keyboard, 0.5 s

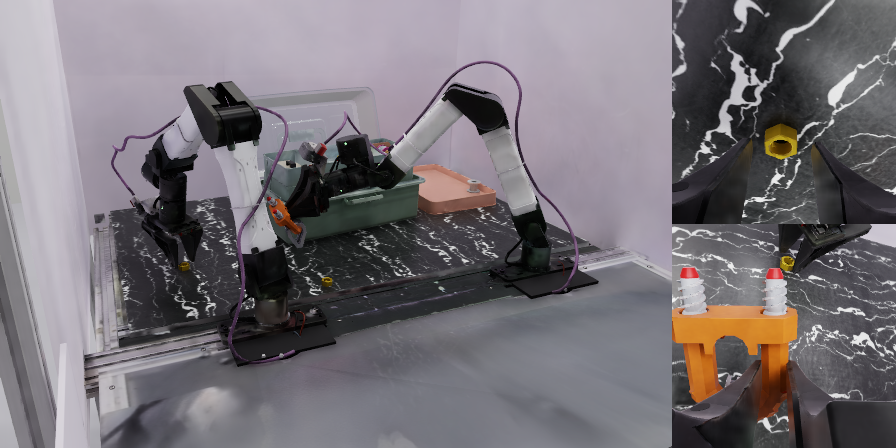R -111 455 1230, -93 19 -30, -35 -29 89, 17. L -353 559 1195, -16 98 11, 61 1 79, 42. Camera 583, 0 37 93, 100 0 0

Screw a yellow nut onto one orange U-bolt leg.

R> a3 r28 w10 i2 e2 j2 x17 L> d9 r36 w1 i1 q3 l2 x42
